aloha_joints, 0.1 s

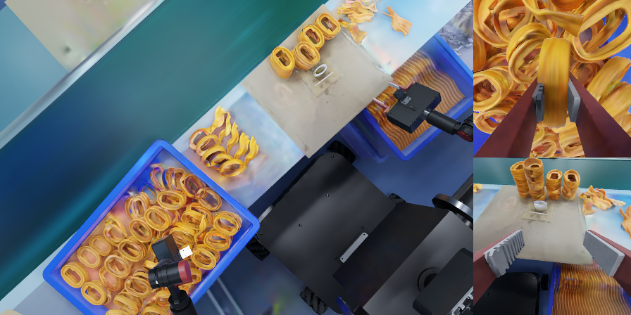R joints 66 -70 -70 -135 28 64 1, 308 -403 137, 77 0 -64, 1 -100 0, 70. L joints -125 -64 116 -97 -46 115 80, 445 426 133, -3 -10 -100, -92 38 -1, 16. Camera 486 121 1530, 2 -3 -100, -73 -68 0
[-2.190, -1.124, 2.021, -1.689, -0.798, 2.014, 1.404, 0.23, 1.144, -1.216, -1.222, -2.363, 0.487, 1.122, 0.019, 1.00]

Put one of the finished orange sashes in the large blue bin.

[-2.190, -1.124, 2.021, -1.689, -0.798, 2.014, 1.404, 0.47, 1.155, -1.212, -1.217, -2.366, 0.493, 1.139, 0.021, 1.00]
